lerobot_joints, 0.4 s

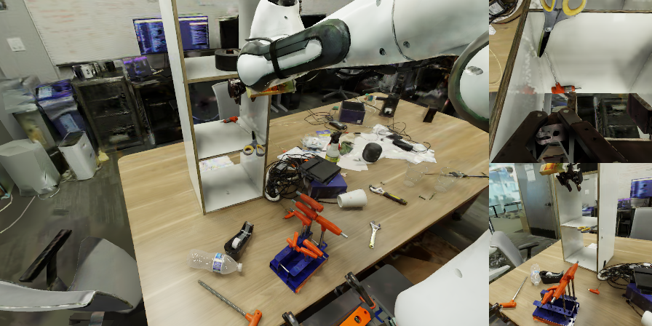R joints -18 5 22 -106 -9 145 12, 717 29 541, 55 -3 -83, 7 100 1, 51. Camera 28 368 832, 73 -36 -59, -44 -90 0
{"j1.pos": -18.5, "j2.pos": 4.6, "j3.pos": 22.0, "j4.pos": -106.5, "j5.pos": -8.9, "j6.pos": 144.8, "j7.pos": 12.3, "grip.pos": 63}

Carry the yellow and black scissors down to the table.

{"j1.pos": -18.1, "j2.pos": 9.9, "j3.pos": 21.1, "j4.pos": -107.8, "j5.pos": -13.7, "j6.pos": 148.5, "j7.pos": 17.6, "grip.pos": 55}
